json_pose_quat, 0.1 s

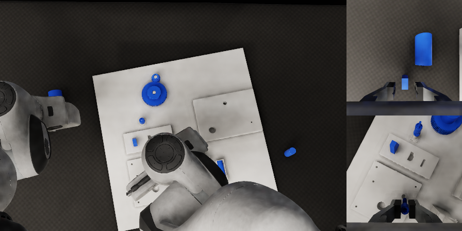R 386 48 43, 0 -1 -100, 61 -79 1, 11. L 479 343 43, 0 -1 -100, 19 -98 0, 33. Camera 276 35 1121, 21 0 -98, 0 -100 0
{"right": {"position": [0.386, 0.048, 0.043], "rotation": [0.003, 0.946, 0.323, 0.001], "gripper": 0.011}, "left": {"position": [0.479, 0.343, 0.043], "rotation": [0.002, 0.995, 0.095, -0.001], "gripper": 0.033}}

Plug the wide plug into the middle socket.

{"right": {"rotation": [0.004, 0.946, 0.324, 0.000], "gripper": 0.000}, "left": {"position": [0.479, 0.343, 0.033], "rotation": [0.002, 0.996, 0.092, -0.001], "gripper": 0.034}}
